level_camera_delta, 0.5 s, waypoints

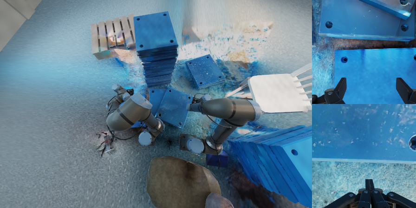R 440 1147 317, -5 100 1, 36 0 93, 1. L -338 998 389, 25 97 0, 2 -1 -100, 88. Camera 1317, -6 95 30, 100 6 0

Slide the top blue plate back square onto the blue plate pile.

R510525507499504496499 L482469505500502496500
